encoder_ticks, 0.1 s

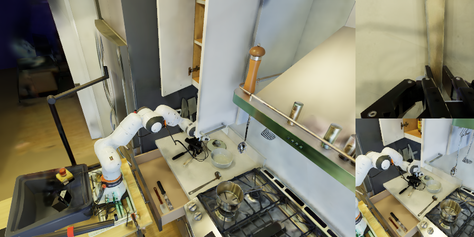R joints 8 49 -3 -85 0 124 -15, 657 49 14, -19 -7 -98, -34 94 -1, 19. Camera -19 -980 1290, 36 72 -59, 89 -45 0
2140,2605,2010,1077,2050,3463,1877,19

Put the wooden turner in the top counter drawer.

2127,2544,2006,1026,2039,3438,1860,0
